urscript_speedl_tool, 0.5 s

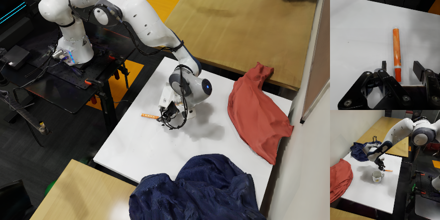R -22 1181 823, -57 81 14, 23 -1 97, 56. Camera 1219, 0 81 59, 100 0 0

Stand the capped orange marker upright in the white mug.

speedl(in_tool([0.000, 0.000, 0.029, 0.00, 0.00, 0.00]), a=5)
rq_move(91)
